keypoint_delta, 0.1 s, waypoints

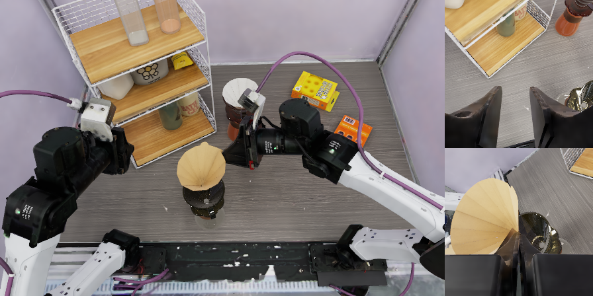R -25 643 347, -95 26 17, 28 52 80, 2. L -247 608 361, 22 44 87, 97 1 -25, 30. Camera 958, -3 87 50, 100 4 0

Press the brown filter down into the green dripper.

R497499503501501511499496504 L500500501494502502502502499
